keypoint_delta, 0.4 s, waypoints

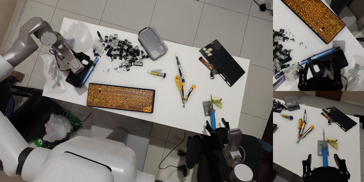R 378 939 -66, -13 62 77, 99 0 16, 70. L -281 934 214, 26 91 -31, -79 1 -61, 70. Camera 1024, -1 100 9, 100 1 0

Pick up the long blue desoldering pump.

R500500500500500500500500500 L519505482437506536472508462
